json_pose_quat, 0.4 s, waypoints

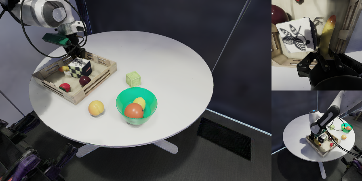R 637 199 31, 0 0 -100, -10 100 0, 41. Camera 243 -423 463, 61 37 -71, 53 -85 1
{"arm": {"position": [0.637, 0.199, 0.031], "rotation": [0.000, -0.048, 0.999, 0.000], "gripper": 0.041}}

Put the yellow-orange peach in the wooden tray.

{"arm": {"position": [0.631, 0.189, 0.104], "rotation": [0.001, -0.039, 0.999, -0.001], "gripper": 0.054}}
